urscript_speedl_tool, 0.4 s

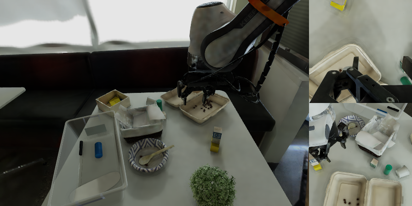R 132 391 545, -3 99 10, -100 -2 -6, 68. Camera 544, -4 57 82, 100 7 0

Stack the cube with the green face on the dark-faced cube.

speedl(in_tool([-0.088, 0.075, 0.003, 0.01, 0.21, 0.41]), a=5)
rq_move(51)
